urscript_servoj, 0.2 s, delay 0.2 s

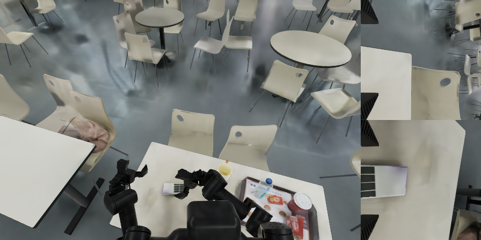R joints -25 -15 48 -112 14 60 62, 373 125 39, 2 65 -76, 100 -4 -1, 108. L joints -1 10 23 -134 -27 66 -61, 489 346 146, 81 -21 -55, -26 -96 -3, 108. Camera -55 78 1170, 66 0 -75, -1 -100 -1
servoj([-0.4378, -0.2592, 0.8432, -1.9625, 0.2499, 1.0543, 1.0735]) # right
rq_move(0) # right
servoj([-0.0139, 0.1749, 0.3964, -2.3351, -0.4677, 1.1557, -1.0723]) # left
rq_move(0) # left

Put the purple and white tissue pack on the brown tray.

servoj([-0.4515, -0.2482, 0.8773, -1.9564, 0.2577, 1.0653, 1.0544]) # right
